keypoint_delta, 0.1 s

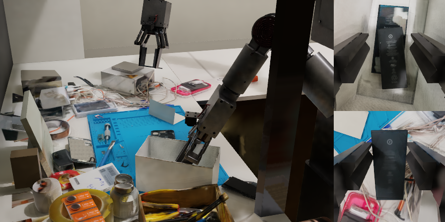R -58 429 1300, -15 94 -30, -91 -1 42, 38. L 29 504 799, -47 88 4, 12 2 99, 47. Camera 561, 0 42 91, 100 0 0

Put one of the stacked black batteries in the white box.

R500500500494500503505500498 L510489500502501493503500502
